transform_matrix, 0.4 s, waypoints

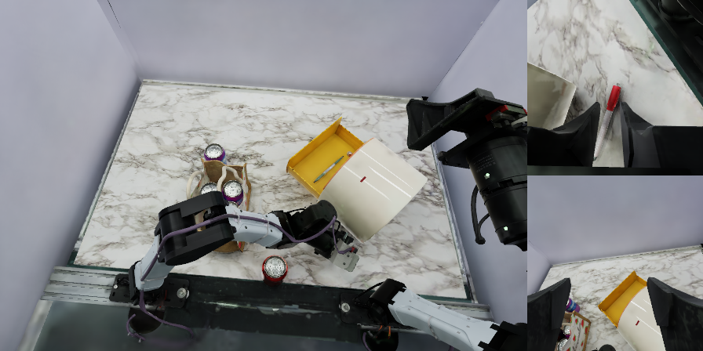R 218 -235 542, 99 10 2, 10 -96 -28, 90. L 138 -221 49, -23 -87 -43, -85 40 -34, 24. Camera -83 5 855, 48 2 -88, 8 -100 2
right matrix: 0.009 0.104 0.995 0.218 -0.277 -0.955 0.103 -0.235 0.961 -0.276 0.020 0.542; gripper: 0.090
left matrix: -0.473 -0.850 -0.231 0.138 -0.290 0.398 -0.871 -0.221 0.832 -0.345 -0.434 0.049; gripper: 0.024

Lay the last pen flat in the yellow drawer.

right matrix: 0.009 0.104 0.995 0.218 -0.278 -0.955 0.103 -0.235 0.961 -0.277 0.021 0.542
left matrix: -0.429 -0.876 -0.222 0.158 -0.286 0.365 -0.886 -0.220 0.857 -0.316 -0.407 0.027; gripper: 0.029
